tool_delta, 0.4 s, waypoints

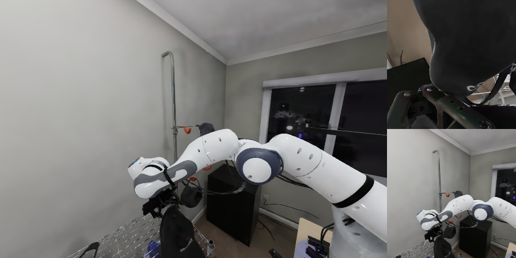R -115 545 561, 46 88 10, -83 47 -30, 87. Camera 633, 0 16 99, 100 0 0

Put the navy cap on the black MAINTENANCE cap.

R498495456499490500499
